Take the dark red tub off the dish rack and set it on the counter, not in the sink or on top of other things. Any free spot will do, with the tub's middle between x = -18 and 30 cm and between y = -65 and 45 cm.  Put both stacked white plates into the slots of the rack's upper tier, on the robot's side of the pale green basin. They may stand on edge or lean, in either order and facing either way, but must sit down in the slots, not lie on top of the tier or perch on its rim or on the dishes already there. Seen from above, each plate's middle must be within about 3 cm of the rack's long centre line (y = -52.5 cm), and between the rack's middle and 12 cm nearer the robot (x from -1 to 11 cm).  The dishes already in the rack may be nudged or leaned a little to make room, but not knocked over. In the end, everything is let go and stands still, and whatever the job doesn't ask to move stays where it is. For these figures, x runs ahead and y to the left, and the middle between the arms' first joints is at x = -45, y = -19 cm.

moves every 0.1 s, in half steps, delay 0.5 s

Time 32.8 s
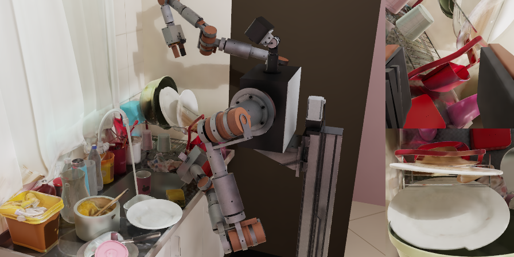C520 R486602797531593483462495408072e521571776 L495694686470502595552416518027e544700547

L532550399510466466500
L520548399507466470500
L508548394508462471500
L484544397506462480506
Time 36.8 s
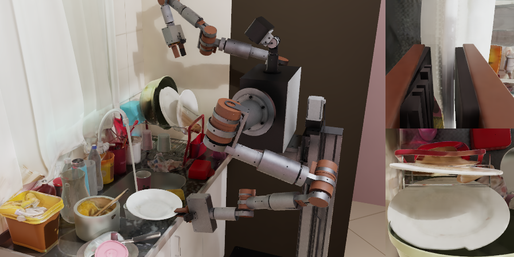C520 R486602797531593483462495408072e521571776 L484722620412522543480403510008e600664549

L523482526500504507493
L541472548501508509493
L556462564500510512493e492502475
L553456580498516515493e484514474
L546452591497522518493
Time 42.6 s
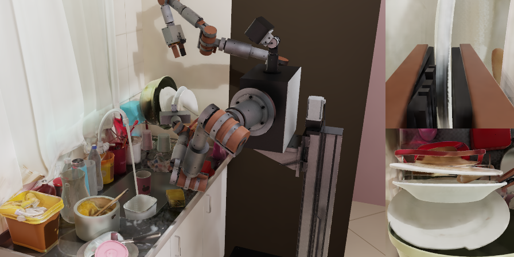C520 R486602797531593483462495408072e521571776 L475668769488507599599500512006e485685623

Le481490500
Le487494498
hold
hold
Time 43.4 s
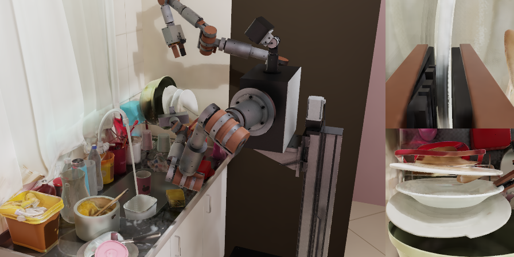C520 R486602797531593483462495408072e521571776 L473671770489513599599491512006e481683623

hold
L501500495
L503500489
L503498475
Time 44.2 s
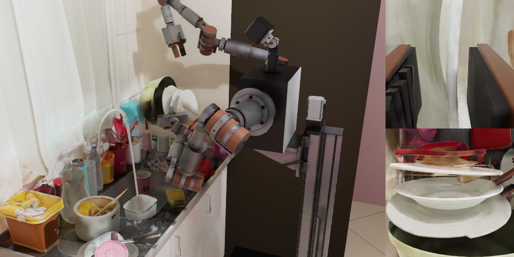C520 R486602797531593483462495408072e521571776 L472671769488513598599491513019e481684621

L511486425502498492515e507532446
L508488444502498492508e515528460
L505492462501500495505
L502498480
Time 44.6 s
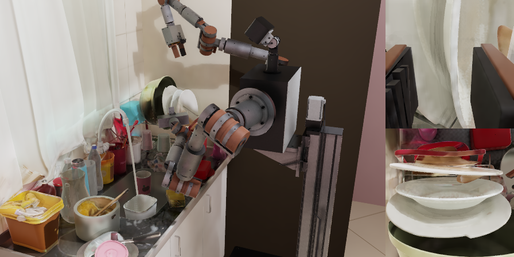C520 R486602797531593483462495408072e521571776 L473669758488513598599489513023e479687614

L500500496
hold
Le510504501
Le510504501
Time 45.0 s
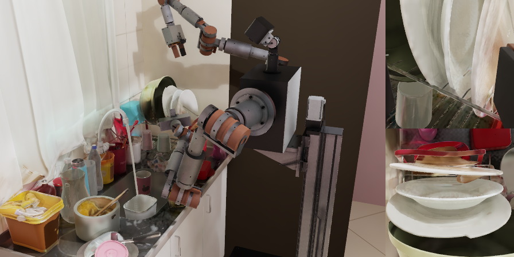C520 R486602797531593483462495408072e521571776 L475667746488513598598484514043e479692605

hold
hold
hold
hold
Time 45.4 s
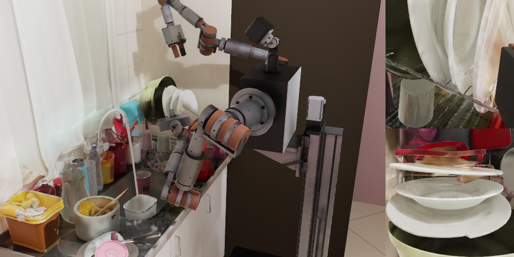C520 R486602797531593483462495408072e521571776 L475667745488513598598485514043e478692604

hold
hold
hold
hold
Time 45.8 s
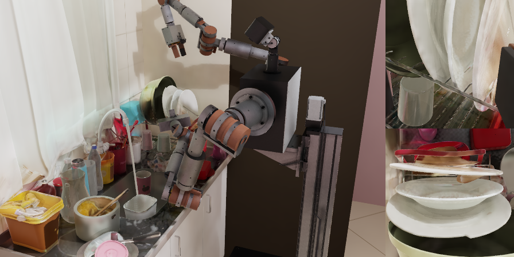C520 R486602797531593483462495408072e521571776 L475667745488513598598484514043e479693604

hold
hold
hold
hold
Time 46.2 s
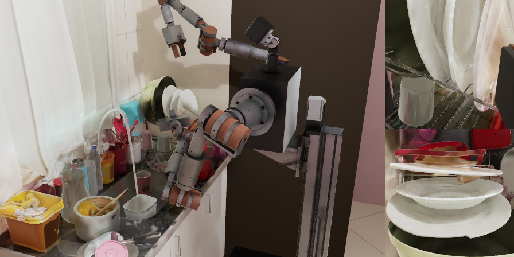C520 R486602797531593483462495408072e521571776 L475667745488513598598484514043e479693604

hold
hold
hold
hold
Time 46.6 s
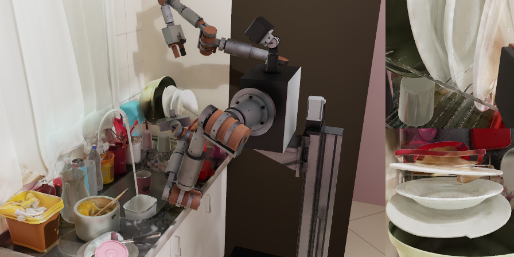C520 R486602797531593483462495408072e521571776 L475667745488513598598484514043e479693604

done
